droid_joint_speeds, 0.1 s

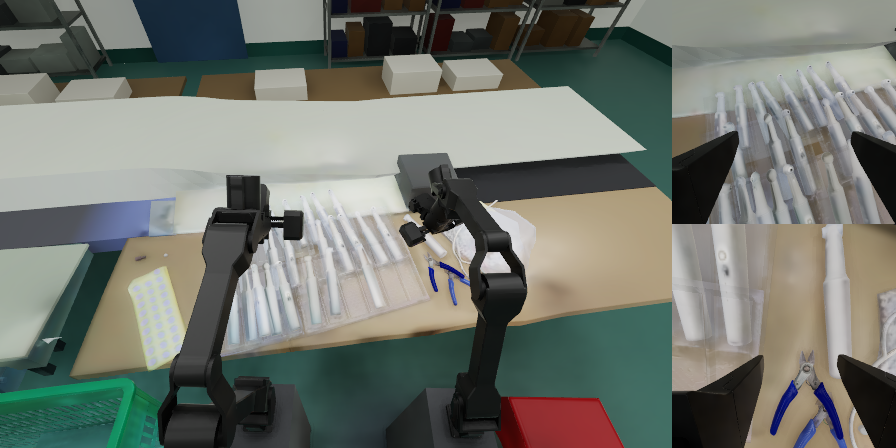R joints 3 120 105 -62 -3 -24, 457 -195 106, 22 6 -97, 46 -89 5, 56. L joints -1 70 74 -44 -1 1, 354 230 287, 76 1 -65, -1 -100 -2, 86. Camera -117 62 843, 64 1 -77, 2 -100 1

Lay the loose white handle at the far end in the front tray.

[-0.26, 0.73, 1.18, -0.54, -0.09, -0.48, 0.32, 0.00, 0.00, 0.00, 0.00, 0.00, 0.00, 0.00]
